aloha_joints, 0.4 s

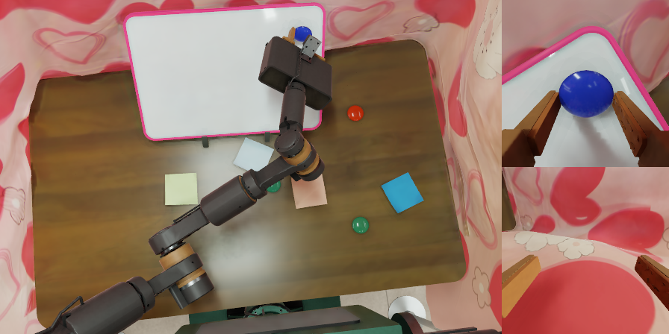R joints 105 88 87 128 158 2 106, 386 -391 511, 94 0 -35, 35 4 93, 72. L joints -118 -133 145 -59 47 67 -28, 616 -126 206, 87 -23 -44, -41 -83 -38, 39. Camera 199 24 1132, 17 -2 -98, -11 -99 0
[-2.057, -2.322, 2.535, -1.035, 0.822, 1.167, -0.487, 0.54, 1.839, 1.531, 1.516, 2.242, 2.755, 0.043, 1.846, 1.00]

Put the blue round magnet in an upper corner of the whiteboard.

[-2.060, -2.322, 2.531, -1.023, 0.824, 1.157, -0.495, 0.49, 1.839, 1.531, 1.516, 2.242, 2.755, 0.043, 1.846, 1.00]
